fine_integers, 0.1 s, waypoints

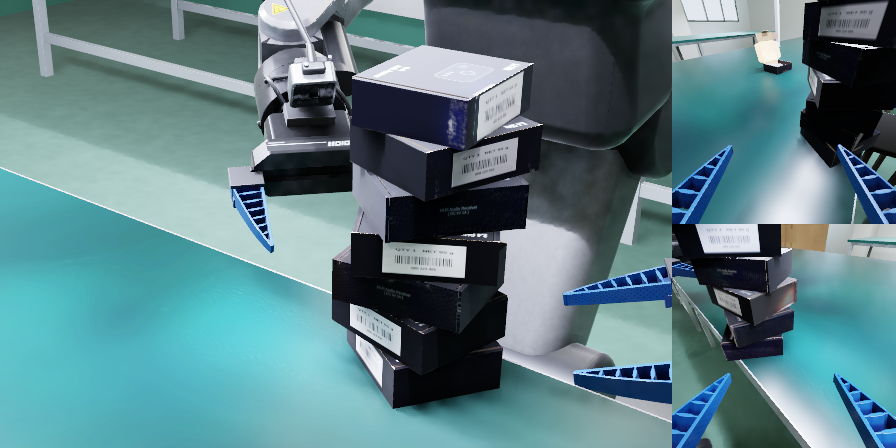R 211 -74 56, 62 71 -34, 75 -66 0, 101. L 289 217 95, 50 -85 -19, -86 -51 0, 101. Camera 885 463 465, -72 -56 -42, -62 79 1
21073,-7395,5635,-20481,-9277,-14296,10100,28905,21696,9520,17653,-10029,14536,10100

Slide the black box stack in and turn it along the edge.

20879,-5679,4673,-19920,-9585,-14267,10100,29258,21005,9244,17251,-10394,14273,10100
